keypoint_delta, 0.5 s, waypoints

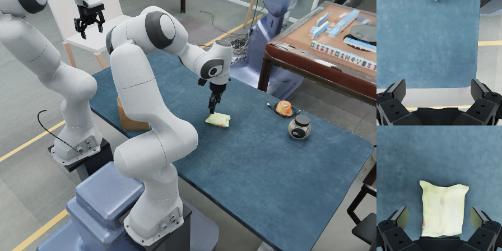R 129 912 1074, -4 100 -2, 38 3 92, 82. L -461 680 1340, 0 100 0, -68 0 -74, 85. Camera 998, 0 69 72, 100 0 0

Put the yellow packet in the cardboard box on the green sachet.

R521516496523503505498496504 L500500500
